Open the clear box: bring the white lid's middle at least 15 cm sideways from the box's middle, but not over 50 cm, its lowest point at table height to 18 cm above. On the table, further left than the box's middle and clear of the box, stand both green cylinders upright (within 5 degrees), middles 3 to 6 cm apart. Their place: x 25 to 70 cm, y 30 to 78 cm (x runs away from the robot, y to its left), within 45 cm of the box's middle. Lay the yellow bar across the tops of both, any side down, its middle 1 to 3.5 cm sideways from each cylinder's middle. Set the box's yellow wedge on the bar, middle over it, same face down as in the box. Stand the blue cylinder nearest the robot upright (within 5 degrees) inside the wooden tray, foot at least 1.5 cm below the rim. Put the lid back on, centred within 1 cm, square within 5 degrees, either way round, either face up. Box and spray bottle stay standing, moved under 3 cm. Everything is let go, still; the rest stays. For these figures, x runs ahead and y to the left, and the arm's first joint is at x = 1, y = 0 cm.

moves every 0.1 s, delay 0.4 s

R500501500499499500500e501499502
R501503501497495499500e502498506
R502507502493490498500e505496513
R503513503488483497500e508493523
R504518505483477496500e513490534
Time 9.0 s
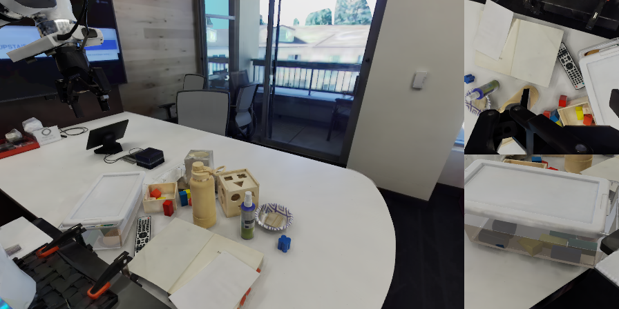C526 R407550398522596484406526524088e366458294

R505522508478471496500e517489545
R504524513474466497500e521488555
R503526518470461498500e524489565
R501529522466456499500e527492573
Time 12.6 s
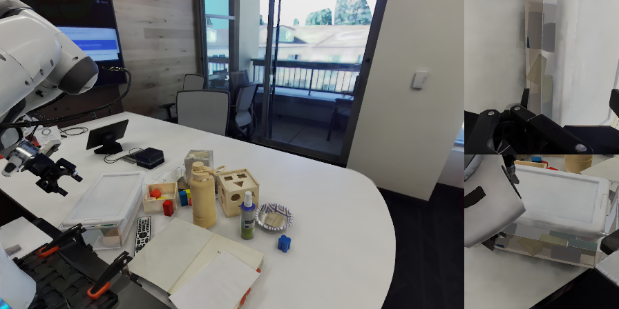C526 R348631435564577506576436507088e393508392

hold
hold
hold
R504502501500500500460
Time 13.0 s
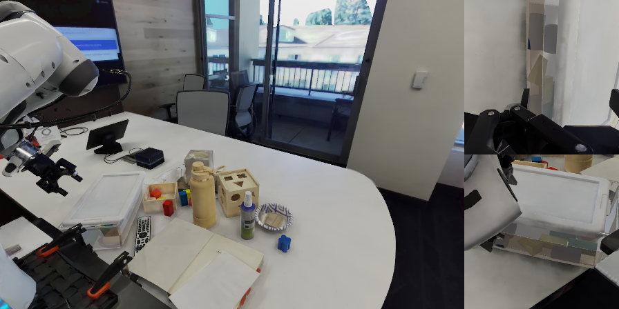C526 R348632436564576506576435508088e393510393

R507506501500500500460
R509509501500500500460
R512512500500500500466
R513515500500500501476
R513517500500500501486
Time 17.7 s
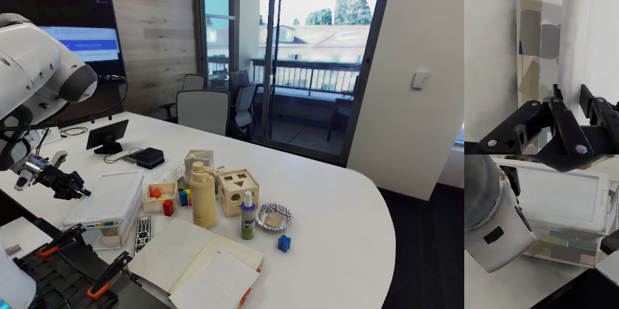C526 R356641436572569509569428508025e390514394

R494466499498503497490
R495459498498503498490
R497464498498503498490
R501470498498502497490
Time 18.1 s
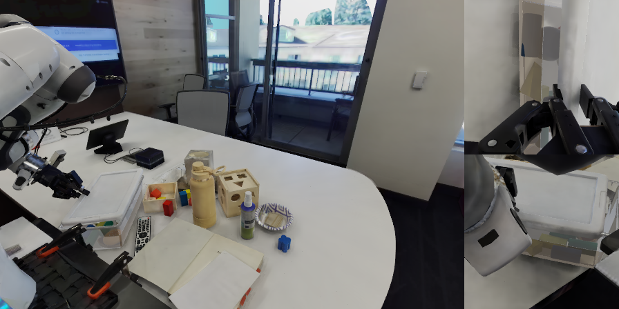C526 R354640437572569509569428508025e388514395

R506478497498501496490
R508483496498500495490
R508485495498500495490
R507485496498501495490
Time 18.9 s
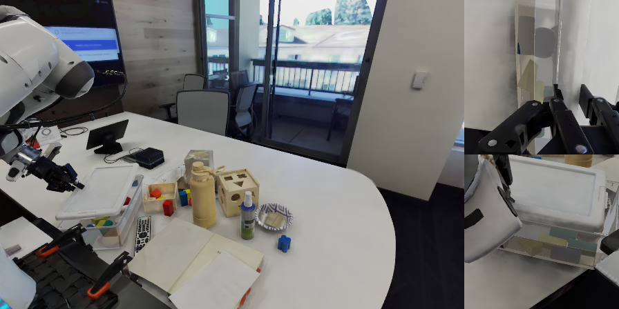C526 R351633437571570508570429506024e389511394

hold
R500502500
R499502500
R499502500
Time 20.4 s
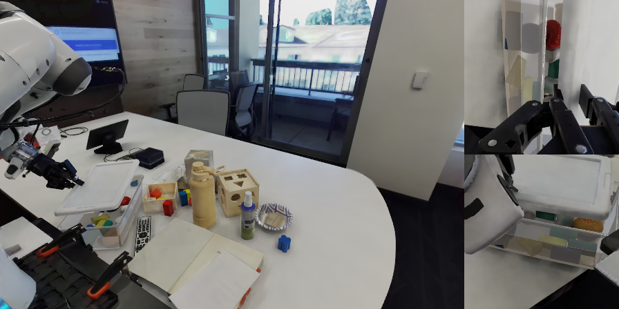C526 R353628436576565507565424508024e385510393

R433520530509481476490
R439527531508483481490
R443531531505484487490
R444532530503484492490
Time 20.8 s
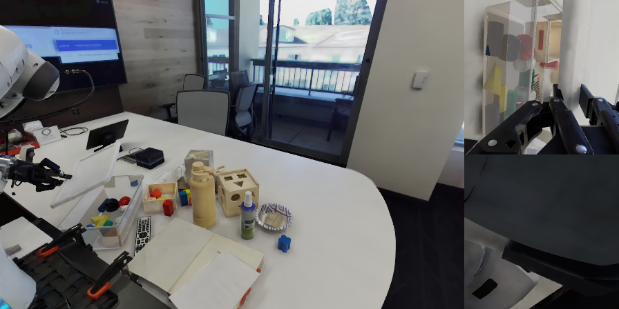C526 R341622437589537527536407511024e363515392

R443532528500484498490
R441534527498483502490
R439538524494482508490
R439541522490481511490
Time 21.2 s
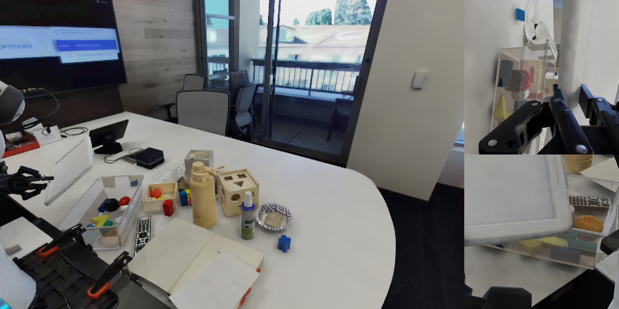C526 R321627443585519548516402510024e341530386

R441545514484480515490
R442548507479479519490
R453548493474480522490e527485519
R466547482470481523490e541479527
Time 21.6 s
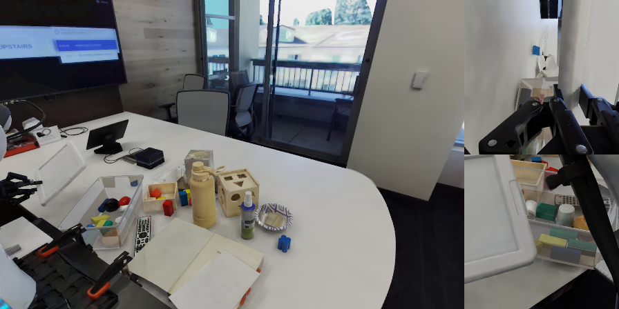C526 R303636448575522562516403516024e333538381

R482546482474485520490
R493544485478489516490
R498536491486493511490
R498530495491495508490
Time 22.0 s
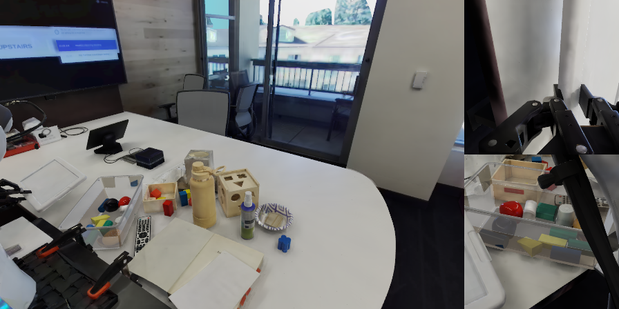C526 R285650448556548567528412539024e335538382

R496524497495496506490
R495522499497497504490
R495517501498497503490
R495513503499497503490e500506500
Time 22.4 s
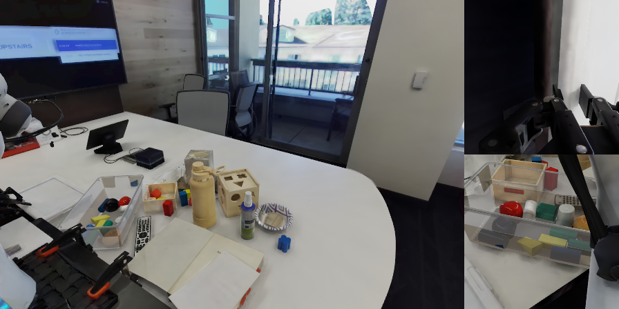C526 R284661445543568559535427559024e343537387

R495510505500498503490e500504500
R495508506500498503490
R494506505500498503490
R494506504500498503490
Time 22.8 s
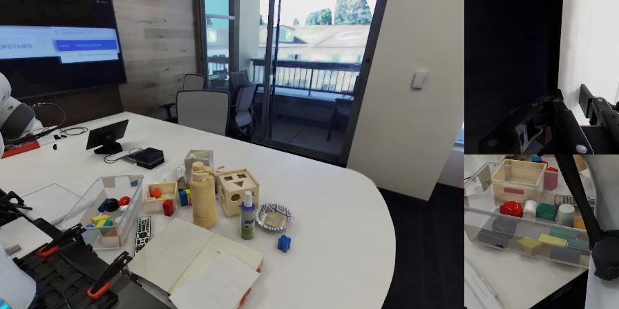C526 R284665443541571557535429561024e344538388

R495505504
R497504503
R498503502
R498503500
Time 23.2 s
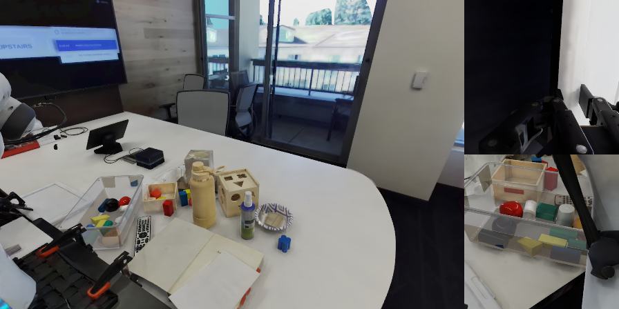C526 R284666443540571557536430562024e344539388

R499503499
R499502499
R500502499
R500502499
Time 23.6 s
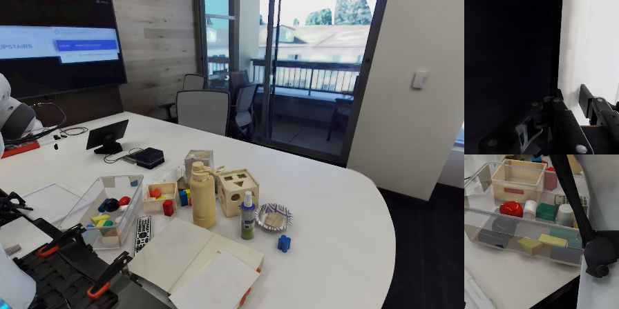C526 R283667445538572558536430562024e344539388

R500502499
R500502499
R500502499
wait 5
R500501499500500500522
R500500499500500500522
R500500499500500500522
R501499500500501500513
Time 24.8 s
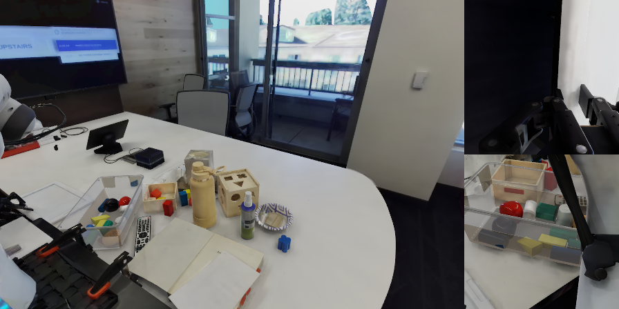C526 R283667445538572558536430562024e344539388

R498490496
R494482491
R490473484
R490465477
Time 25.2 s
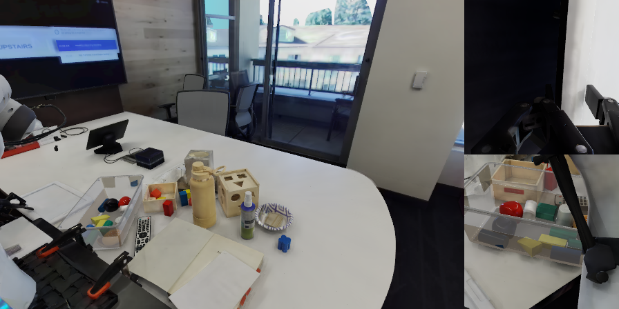C526 R282669444538572558536431563044e344540388

R515456474498512506500
R541449474495523513500
R568445477493534519500
R587443479492540522500e594424521
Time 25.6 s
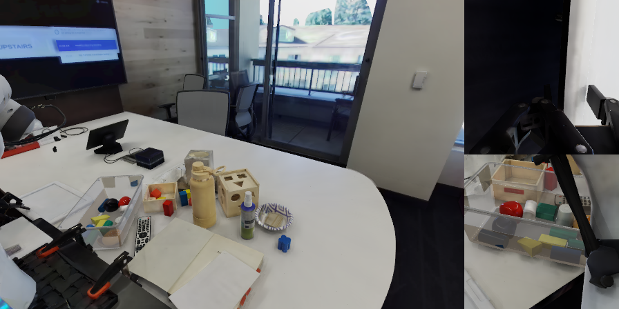C526 R278667442536574557538432563045e345539388

R595446477492543524529e603425513
R595450471493545524529
R592454466494547521527
R588457463495548519517
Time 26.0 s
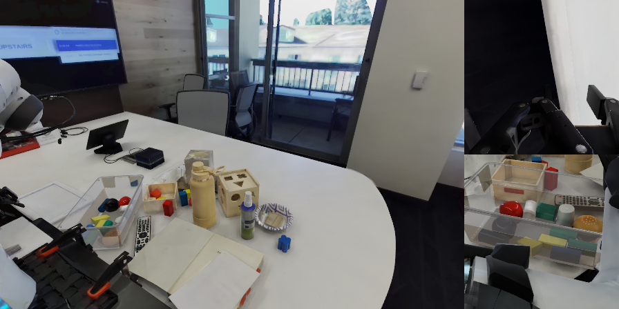C526 R283657437536582545561443555045e354530391

R584460462496549516507
R581462463497550515500
R578464464498551512500
R577466464499552511500
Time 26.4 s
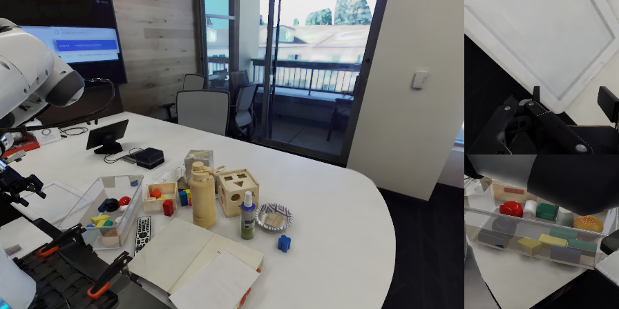C526 R308645435528594522592468520071e384515394

R575468465499552509500
R573469464499553508500
R572471464500553506500
R570473465500553505500
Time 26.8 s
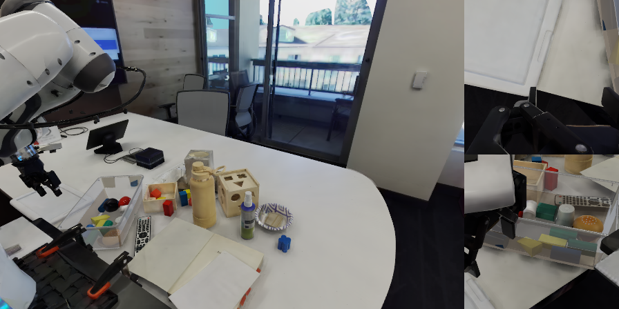C526 R329635431516598506595486471074e409505386

R566476465500551503500e527456436
R562479465500549502500
R550484467500540500500
R539488469499532499500
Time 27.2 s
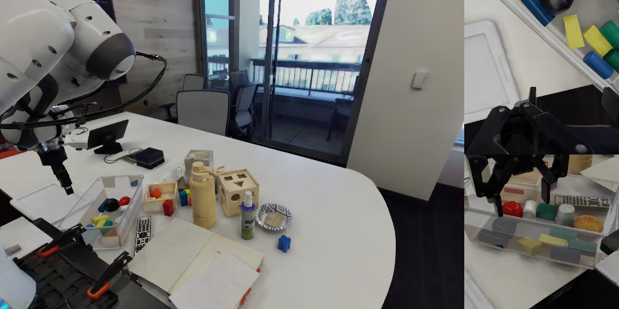C526 R349627427504600500566497425074e427496371

R524494473498520498500
R512497477498511497500
R506499479497505496500
R503500481497502496500
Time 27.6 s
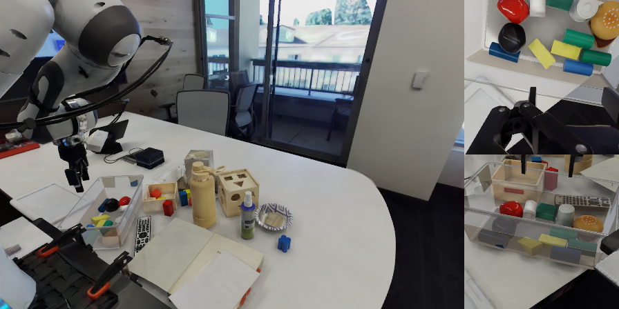C526 R366621424497600501524502403074e436489356

R504500482497501496500
R504501482497501496500
R505501485498500496500
R505500490499500496500
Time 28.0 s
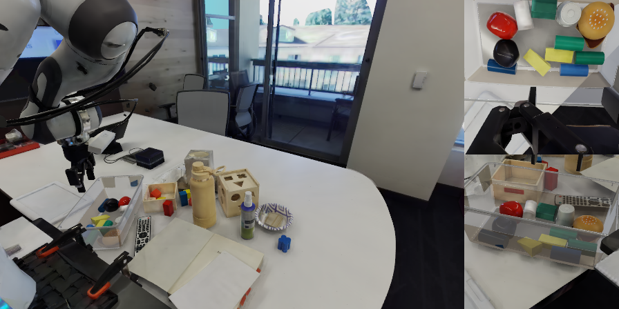C526 R369620422496600502512503401074e437486351

R504499496
R502499500
hold
R498500502
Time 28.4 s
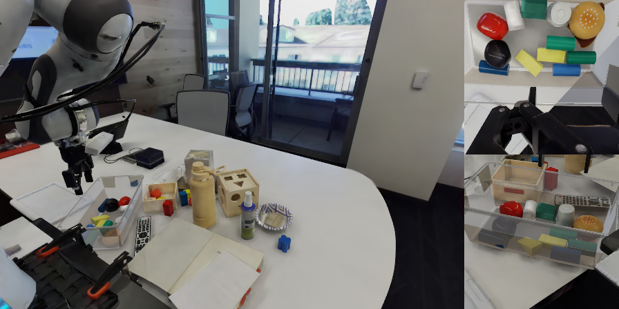C526 R370620418498600500511500401074e436484350

R497501501
R497501501
R498501501
R498501501
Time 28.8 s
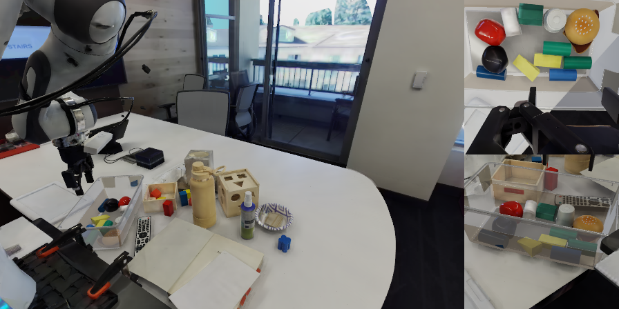C526 R371620417501600500511500401074e434482350

R498501501
R498501501
R498501501
R492511493497500509500
R485520486495499517500
R482536483495500523500
R482549482495500526500
R484555487497500521500
R486557494499498514500
R486557501501497508500
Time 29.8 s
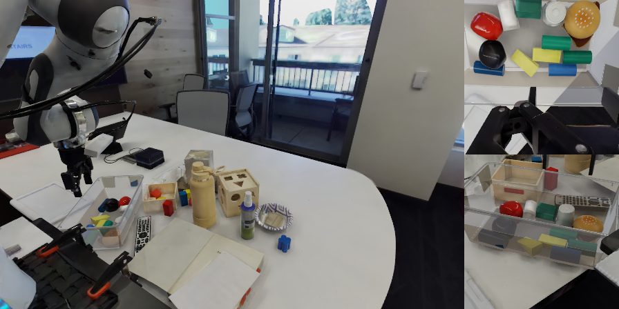C526 R369622416495600498510499401074e436485350

R486556505501497504500
R488551508502498501500
R491546508
R495531509
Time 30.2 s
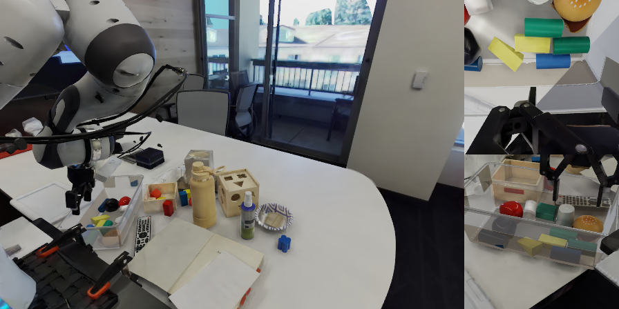C526 R367637410477597494509496400074e445499353

R498518508
R500508508
R502504507
R503503505
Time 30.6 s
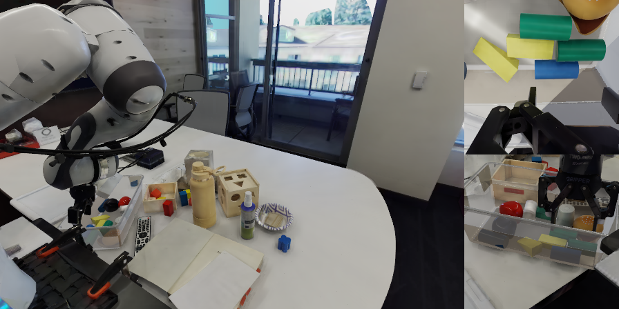C526 R363651409475597493510495401074e446511360

R503502505
R502502503
R501502502
hold
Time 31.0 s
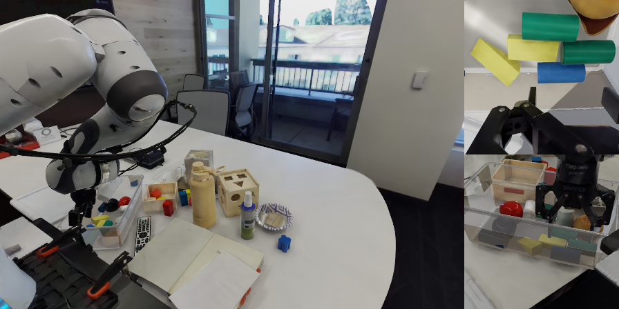C526 R363653410475597493510496401074e446514362

hold
hold
hold
hold
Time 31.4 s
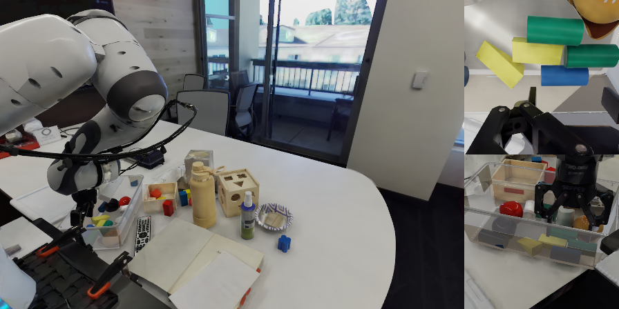C526 R363654411475597495511498401074e446514362

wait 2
R499507500
R499515500
R498520500
R496523500
R495521501
R495519502
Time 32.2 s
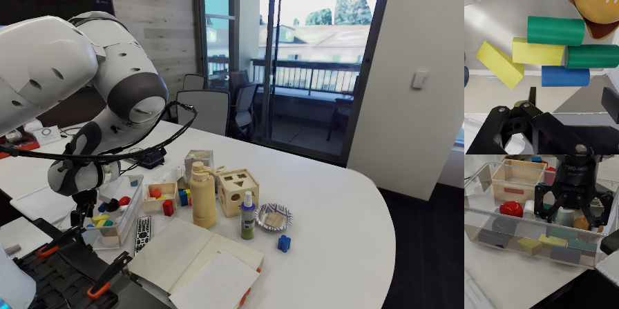C526 R363655411475597495511498401074e446515362

R496517502
R497516503
R498512502
R498507503
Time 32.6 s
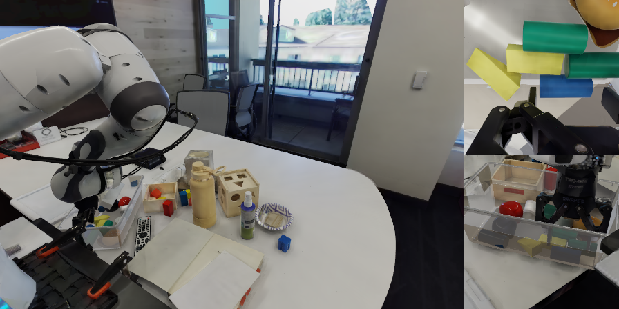C526 R363660410475597495511498401074e446520364

R499503503
R499501503
R500500502
hold
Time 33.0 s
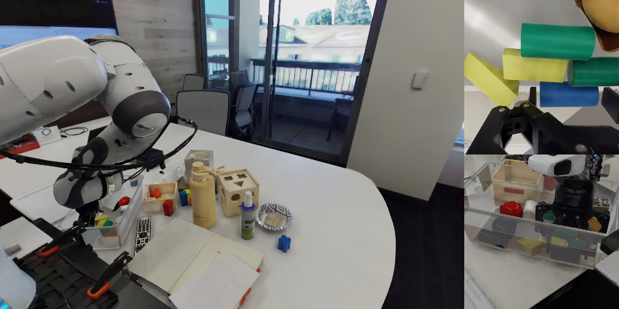C526 R362665410475597495511497401074e446524366

R500500501500500500460
R500500501499500500460
R500500500499500500460
R500500499499500500460
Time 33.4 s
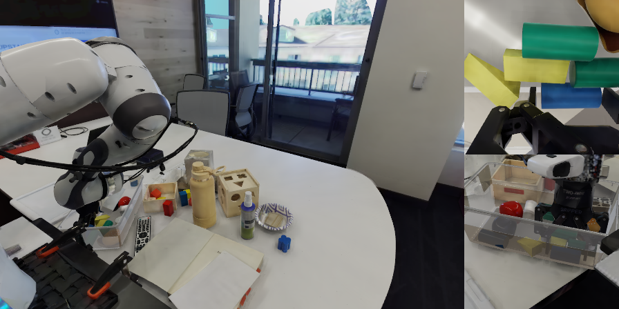C526 R362665411475597495511498401074e446524366

R500500499499500500460
R500500499499500500460
R501495499
R503489499
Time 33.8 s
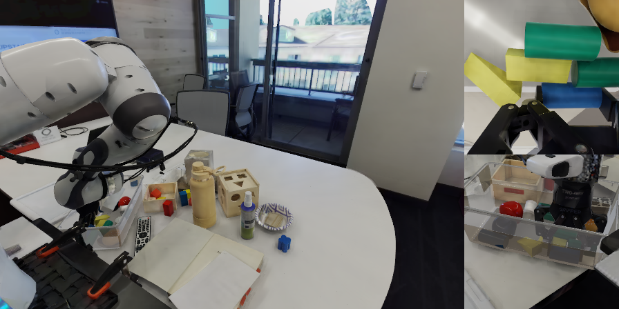C526 R362665411475597495511498401062e446524366

R504483499
R505478499
R508467498
R511457495
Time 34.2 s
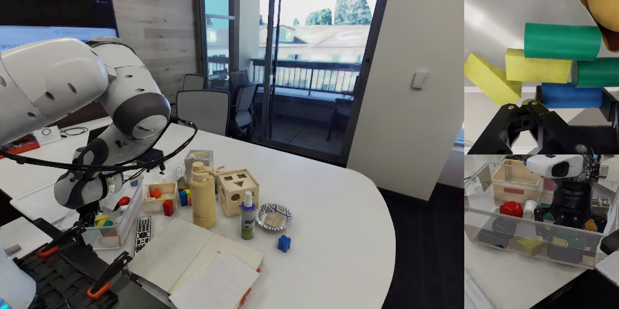C526 R362665411475597495510497401062e446524366

R514445493
R517436491500497498490
R520427489499497497490
R522422486499496495490
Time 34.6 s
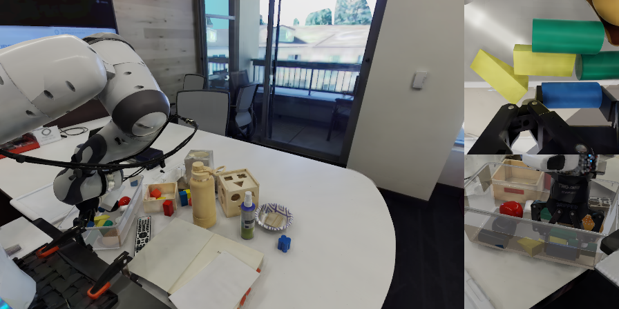C526 R361662413473596495509497400062e446522365

R516423495496500495490
R510427504493503496490
R495445526489509496490
R482462546487514497490
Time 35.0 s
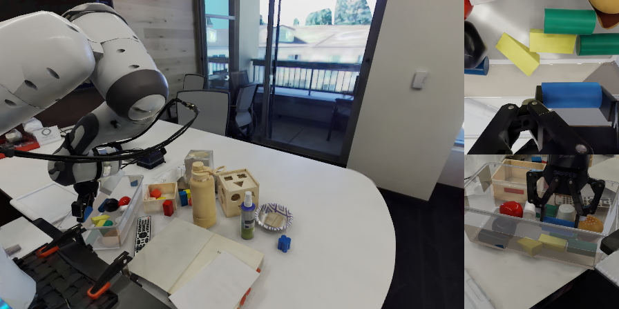C526 R362645417470595497508499400062e447511358

R471482563487517496490
R464495575487520495490
R459507580488520494490
R459517582489521494490
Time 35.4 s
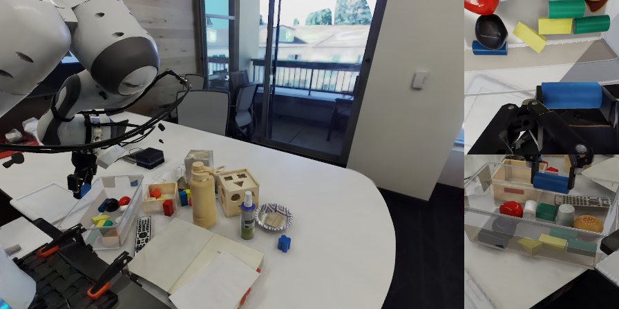C526 R363624423470595494499494400062e445499353

R462529581492521493490
R466537579495521493490
R470550575499520492490
R473558571502519492490
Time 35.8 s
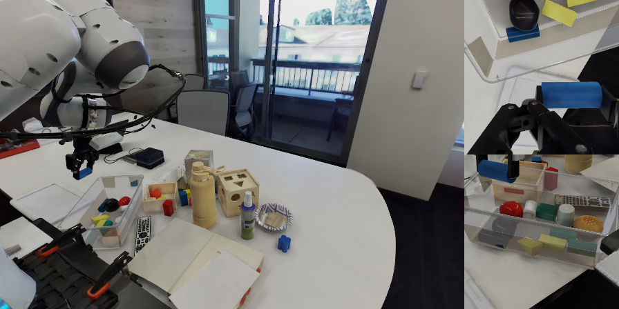C526 R351620445473596491479486403062e434501369

R480568562506517492490
R484575555510515494490
R492572540510511496490
R498566528508508497490
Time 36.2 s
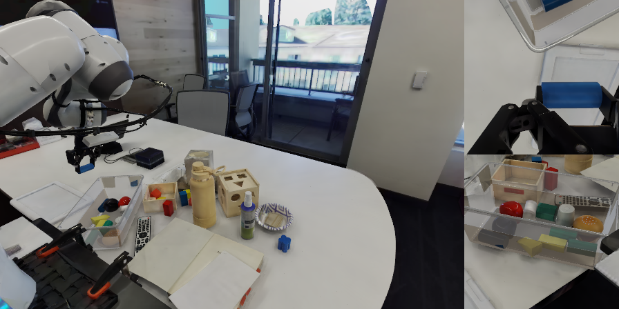C526 R339629468478597495459486410062e416512386

R504555519505505498490
R507546514503503499490
R508529512502502499490
R508516510
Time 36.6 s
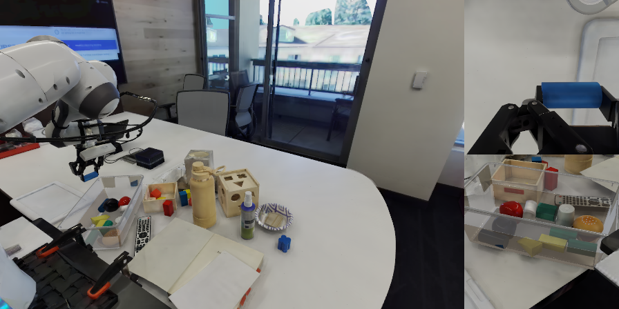C526 R331649481484599505447496415062e402526394

R507507508
R507502507
R507501505
R507501504
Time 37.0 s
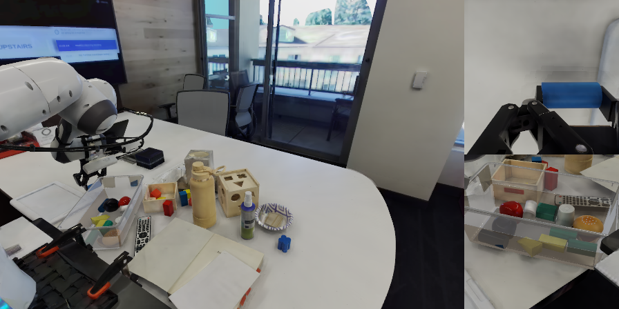C526 R331662483484598508444498417062e398536396

R506502502
R505502501
R503502499
R502501499
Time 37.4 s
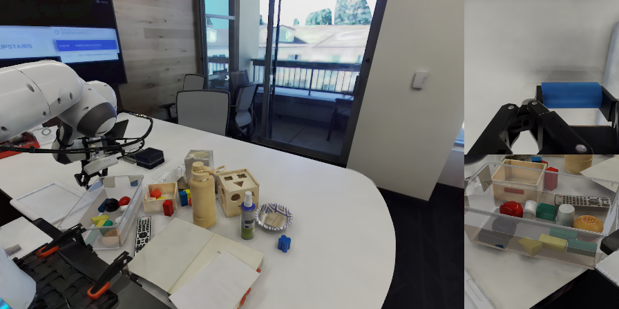C526 R331662484485598509444499417062e397537396

R502501498
R501500499
hold
hold
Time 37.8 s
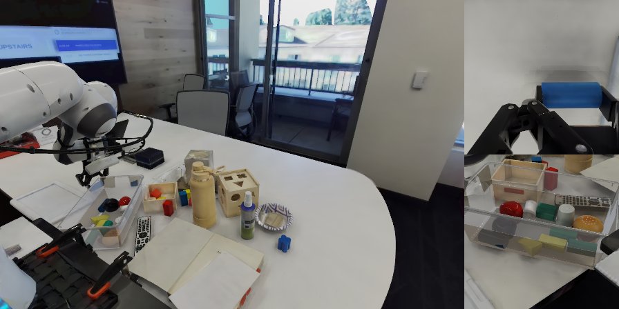C526 R332663485485598510444500417062e397538396

hold
hold
hold
hold
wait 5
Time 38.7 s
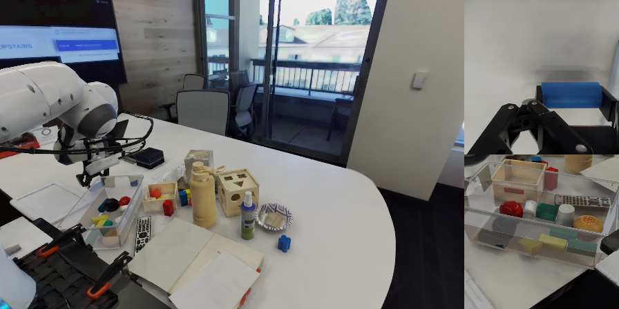C526 R333663485485598510444500417062e398538396

R501503500
R501506500
R500510500
R500512500
R500510501
R500507502
R500504503
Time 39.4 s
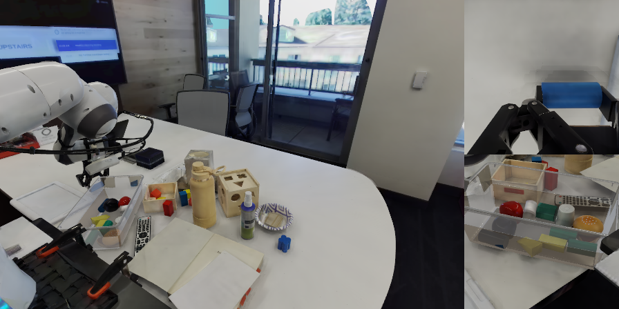C526 R333663485486599509444499417062e398538396

R500502504
R499502503501499500516
R499502502501499500516
R499502502501499500516
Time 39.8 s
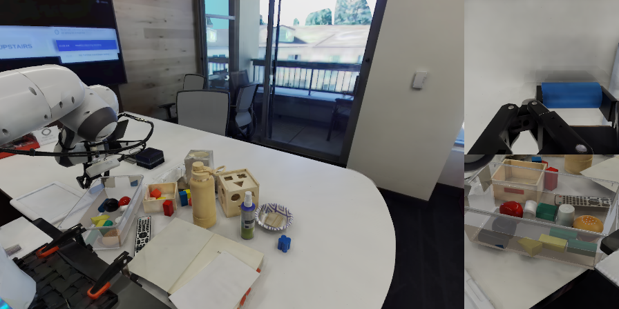C526 R333666484485599508444499417062e398540396

R499502501501499500509e495497501
R500492501e498489501
R500481501
R500470500500501500500
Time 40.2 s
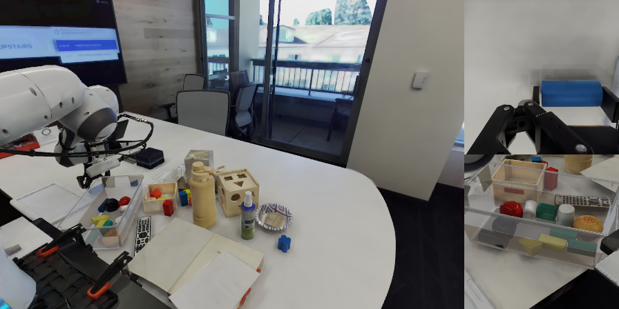C526 R333666485485599509443499418073e397540396

R501462498
R500464493498507497500
R500469487497513494500
R501475482496521489500
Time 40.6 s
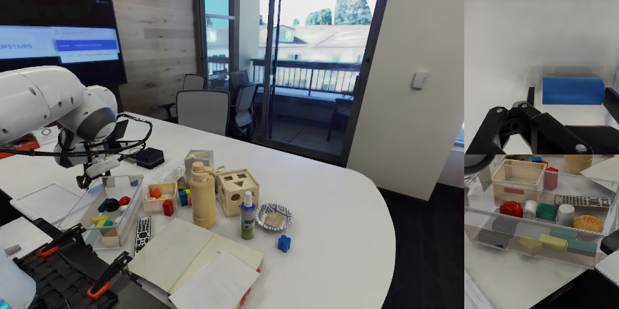C526 R333666486486598510444500417077e396540396

R502479479497528484500
R503480479500532482477
R505478480504534481478
R508477481508535482480
